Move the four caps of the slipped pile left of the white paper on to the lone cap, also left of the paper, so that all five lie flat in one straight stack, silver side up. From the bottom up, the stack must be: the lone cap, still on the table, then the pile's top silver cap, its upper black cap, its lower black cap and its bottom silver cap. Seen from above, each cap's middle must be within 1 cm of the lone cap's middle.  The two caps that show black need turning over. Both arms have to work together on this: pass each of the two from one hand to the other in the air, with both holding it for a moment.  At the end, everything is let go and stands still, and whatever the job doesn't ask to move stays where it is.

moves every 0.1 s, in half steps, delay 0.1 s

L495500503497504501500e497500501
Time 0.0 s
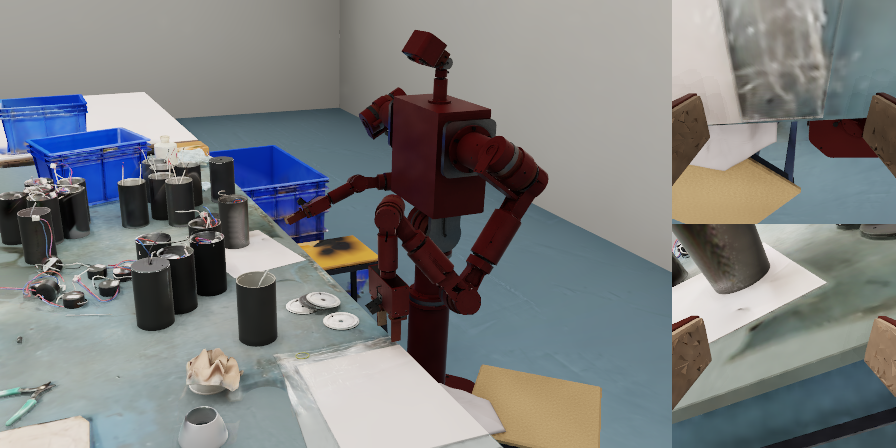C520 R458696809413537469480531593074e589670859 L532697617504600501466500594074e577677619

L485500516494512500500e491498510
L470498529489524503500e481496513
L457496539482534505500e476494518
L446492552477544507500e468492524
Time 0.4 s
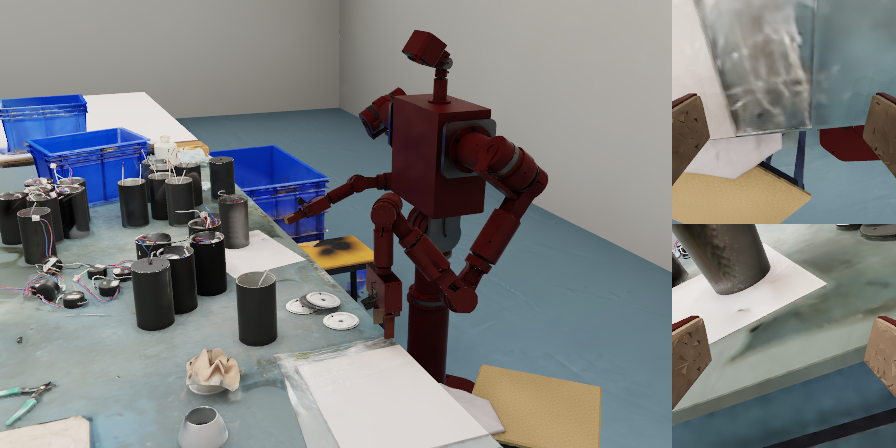C520 R458696809413537469480531593074e589670859 L527696620501600492481508598074e574675620

L437488562472552510500e464490529
L433484574469556511500e461488532
L434480584469560513500e460486534
L435478595467562513500e459486538
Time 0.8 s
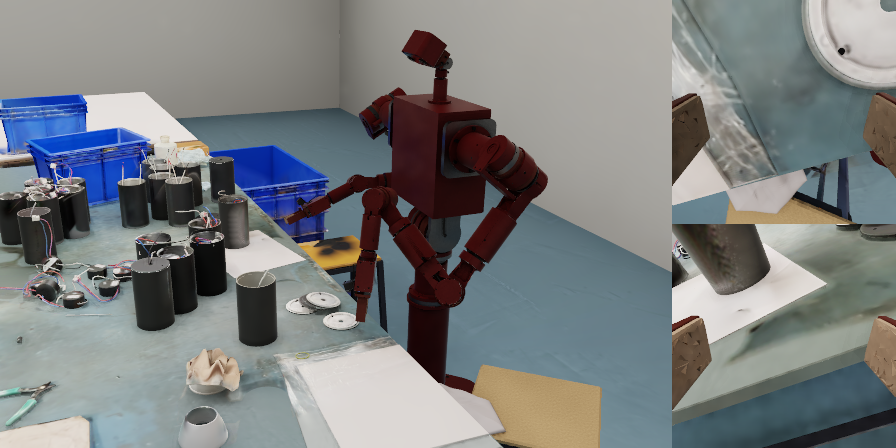C520 R458696809413537469480531593074e589670859 L512693634484595473521530593074e566673626

L440476601464562514500e460484540
L449474604466560515500e465486539
L461476601469556513500e469486539
L469480593471550512500e475488534
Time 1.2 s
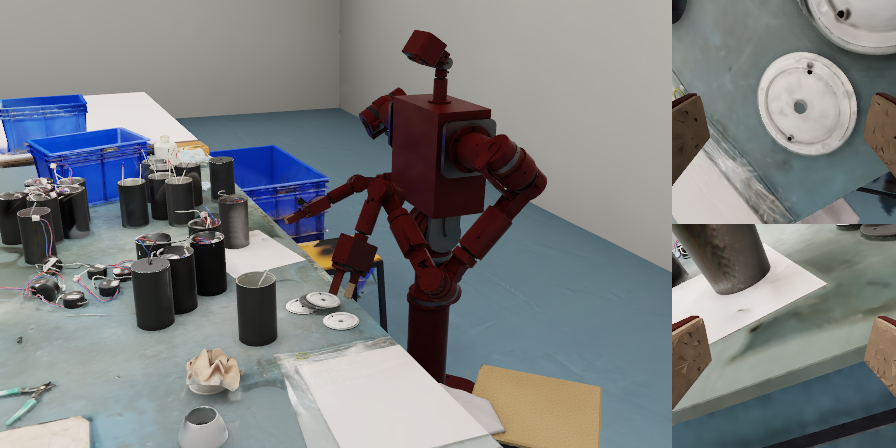C520 R458696809413537469480531593074e589670859 L501687655460583462553555565074e559670633

L477484581476542511500e480490530
L487488563483530507500e487492523
L494492540491518503500e491496516
L499496518497508503500e498500508
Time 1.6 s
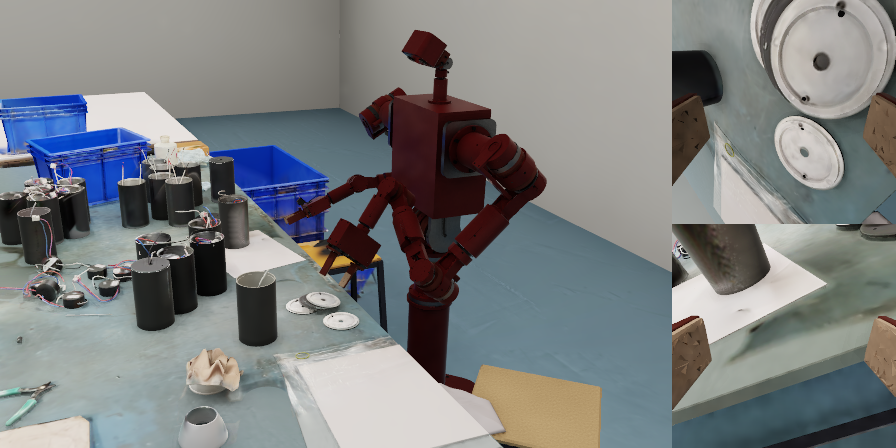C520 R458696809413537469480531593074e589670859 L498685667447576462562565543074e556668637

L502500507
L501502504
L501502504
L502502507
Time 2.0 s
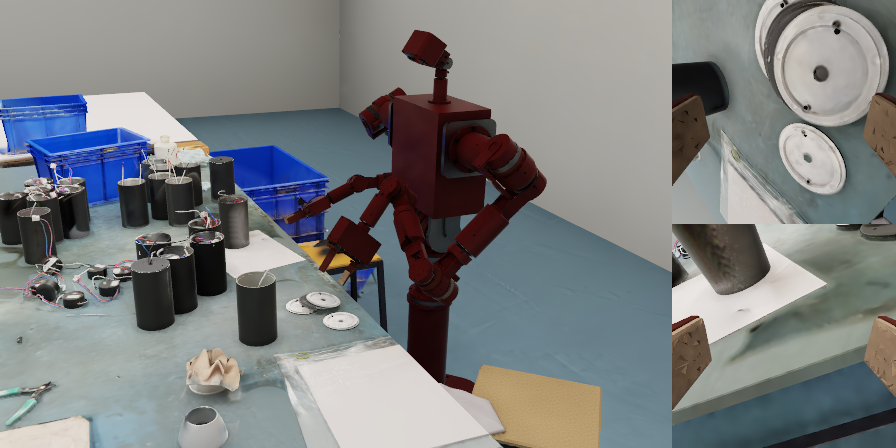C520 R458696809413537469480531593074e589670859 L497684668445575463562566542074e556668636

L502500507
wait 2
L490506499497510503460
L478510497495520509460
L479510494497520510471
L479510494497520510482
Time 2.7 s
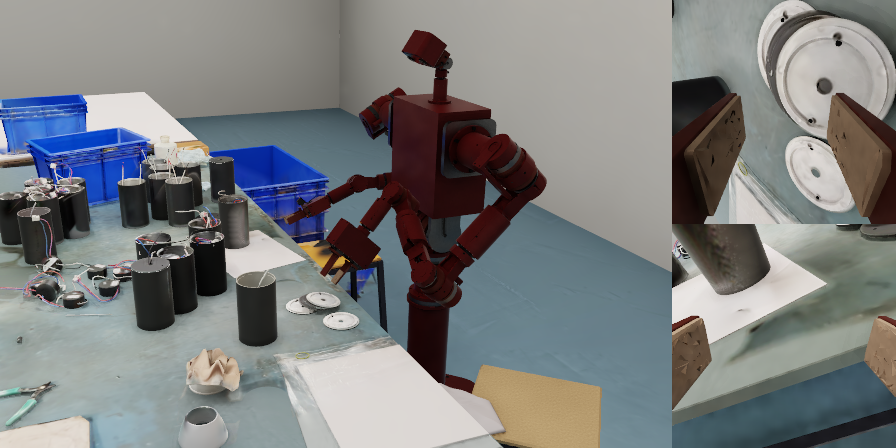C520 R458696809413537469480531593074e589670859 L494686668438572469563570534027e558668631

L477512493495524511493
L479512494495520509500e529508461
L480512496495520509500e533510466
L480516496495522509500
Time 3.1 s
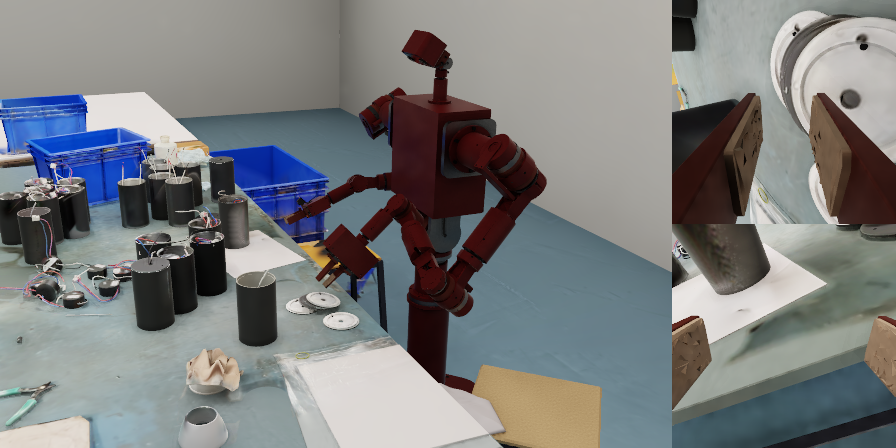C520 R458696809413537469480531593074e589670859 L489688668428565478562576521021e563668621

L483514493497520510500
L485516493498512506500
L485522495497508503500
L484524497499508504500e524510491
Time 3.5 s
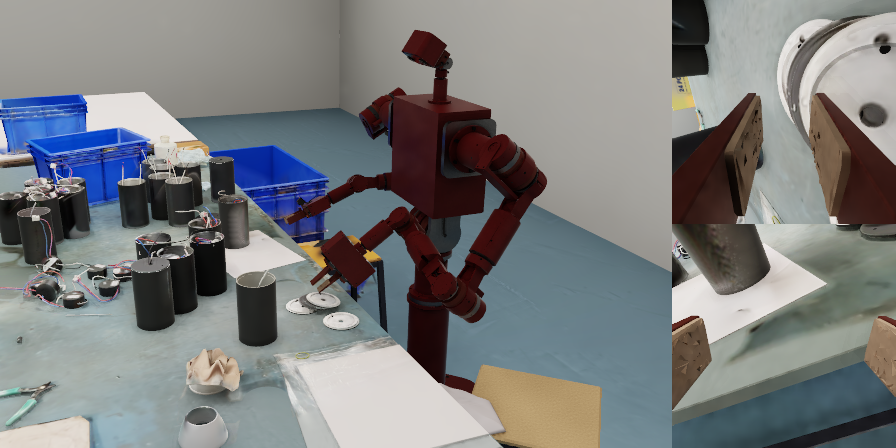C520 R458696809413537469480531593074e589670859 L485692667423561484560579513021e568668615

L491516495e524512497
L501512498
L500512500
L499512502
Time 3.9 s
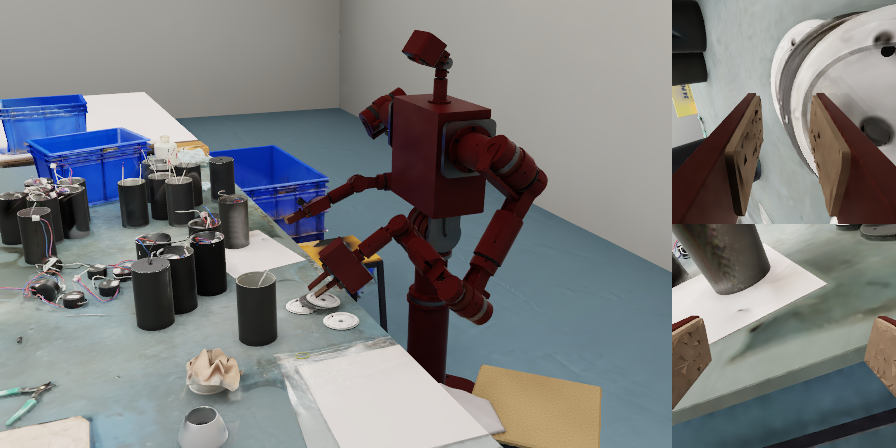C520 R458696809413537469480531593074e589670859 L484695666422560486559580512021e571669614

L500510500
L511508505500496500500
L521506513499490502500e514526536
L525508514497488501500e516530543
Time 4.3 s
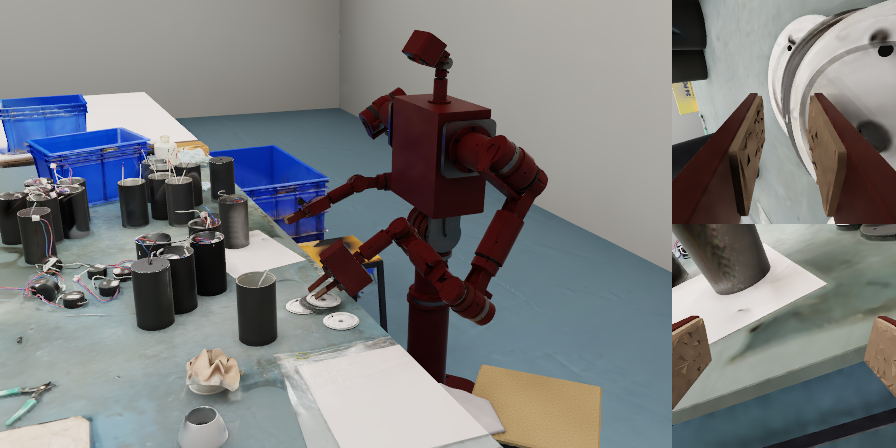C520 R458696809413537469480531593074e589670859 L486695666421559483557581513019e572671616

L519508512500492500500
L519506512500494500500
L523504513499492502500
L527504515499492504500
